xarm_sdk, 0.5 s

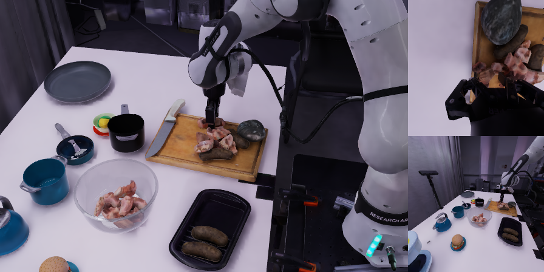R 453 -391 52, -1 2 -100, -1 100 2, 64. Camera 260 712 970, 15 -74 -66, -98 -20 0
arm.set_servo_cartesian([452.9, -390.6, 52.2, 178.8, -0.5, -179.5])
arm.set_gripper_position(621)

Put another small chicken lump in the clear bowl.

arm.set_servo_cartesian([456.9, -393.0, 51.8, 180.2, 0.2, -180.3])
arm.set_gripper_position(97)
